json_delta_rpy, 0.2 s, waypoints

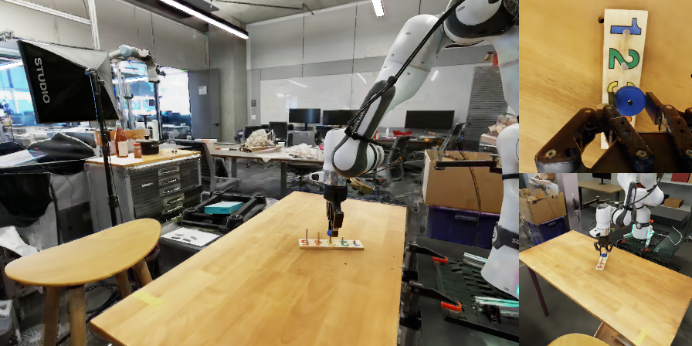R 460 -40 60, 0 1 -100, -48 87 1, 37. Camera 244 809 445, 50 -84 -21, -86 -51 0

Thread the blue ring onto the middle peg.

{"arm": {"position": {"x": 5.9, "y": -2.0, "z": -8.4}, "rotation": {"roll": -0.6, "pitch": 0.1, "yaw": 0.4}, "grip": 0.00}}
